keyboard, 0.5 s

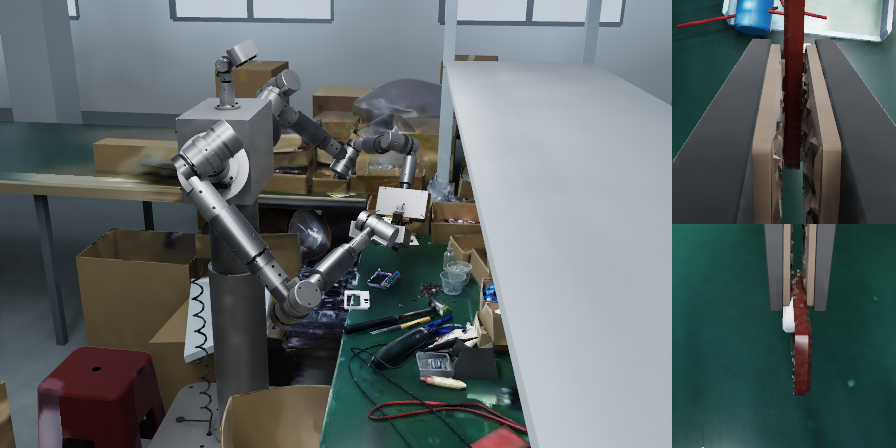R 155 731 1853, 30 51 81, 94 -1 -34, 78. L 178 755 1902, -17 87 -47, -94 1 35, 3. Camera 837, 0 34 94, 100 0 0

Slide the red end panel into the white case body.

R> a8 r3 s26 k2 j1 L> x2
